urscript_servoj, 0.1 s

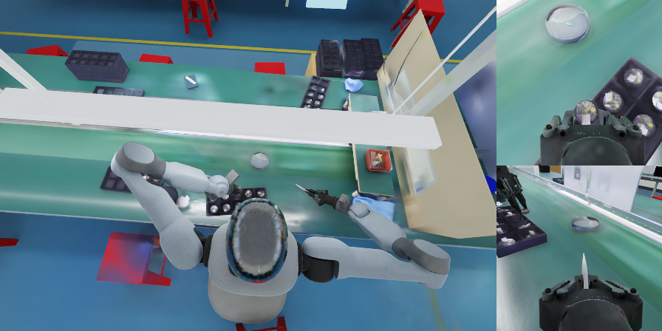R joints -35 1 -43 99 54 26 -27, 369 -288 56, 47 72 -50, 85 -53 4, 9. L joints -53 -50 116 -129 -120 13 -34, 352 95 61, 29 -24 -93, -64 -77 -1, 41. Camera -34 18 1237, 41 2 -91, 8 -100 1
servoj([-0.6157, 0.0261, -0.7554, 1.7233, 0.9405, 0.4543, -0.4723]) # right
rq_move(233) # right
servoj([-0.9322, -0.8692, 2.0239, -2.2571, -2.0958, 0.2210, -0.5963]) # left
rq_move(154) # left

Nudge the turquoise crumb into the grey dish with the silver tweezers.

servoj([-0.6562, 0.0256, -0.7936, 1.6997, 0.9631, 0.5380, -0.4363]) # right
rq_move(255) # right
servoj([-0.9213, -0.8476, 2.0402, -2.3060, -2.0945, 0.1820, -0.6409]) # left
rq_move(186) # left
